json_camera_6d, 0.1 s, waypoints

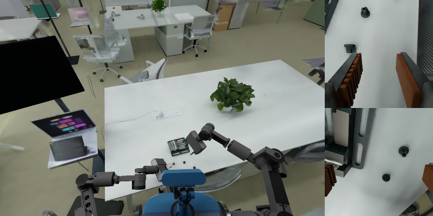R 195 304 1090, -29 65 71, 48 74 -47, 68. L 60 421 1022, 62 28 73, 41 68 -61, 27. Camera 1137, 0 -67 -75
{"right": {"position": [0.195, 0.304, 1.090], "rotation": [0.825, -0.202, 0.528, 0.483, 0.737, -0.473], "gripper": 0.068}, "left": {"position": [0.060, 0.421, 1.022], "rotation": [0.666, -0.679, -0.309, 0.411, 0.680, -0.607], "gripper": 0.027}}

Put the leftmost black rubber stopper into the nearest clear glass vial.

{"right": {"position": [0.137, 0.358, 1.105], "rotation": [0.833, -0.095, 0.545, 0.440, 0.710, -0.549], "gripper": 0.068}, "left": {"position": [0.060, 0.421, 1.022], "rotation": [0.670, -0.677, -0.306, 0.411, 0.681, -0.606], "gripper": 0.027}}
